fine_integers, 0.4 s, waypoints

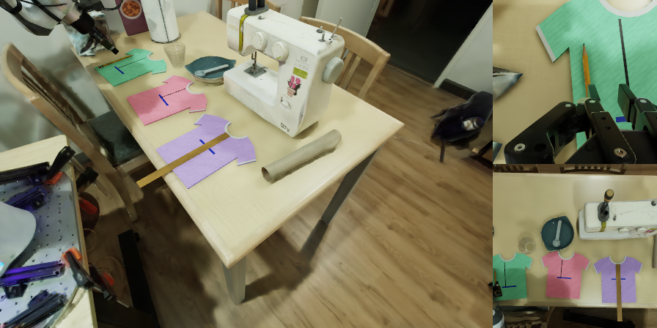R 378 713 67, 46 12 -88, 17 -98 -5, 26. Camera 351 -428 552, 32 53 -78, 86 -50 1
37795,71269,6671,-29535,-2331,-7302,2578

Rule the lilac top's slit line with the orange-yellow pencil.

38638,73273,4916,-29524,-3682,-7855,2557
